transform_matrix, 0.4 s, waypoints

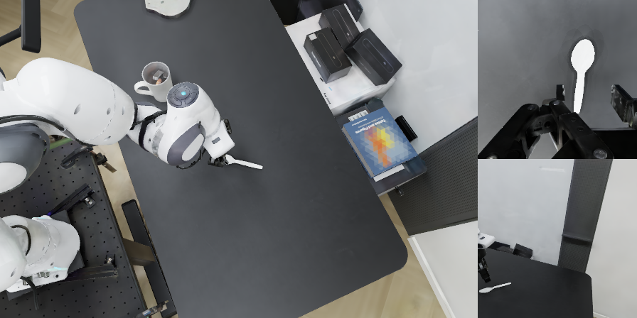R 547 39 89, 20 -16 -97, 61 79 0, 52. Camera 419 -283 1103, 14 27 -95, 90 -43 1
matrix: -0.766 0.611 0.200 0.547 0.591 0.792 -0.156 0.039 -0.254 -0.001 -0.967 0.089; gripper: 0.052

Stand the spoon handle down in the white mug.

matrix: -0.764 0.612 0.203 0.546 0.592 0.791 -0.158 0.043 -0.257 -0.001 -0.966 0.017; gripper: 0.051
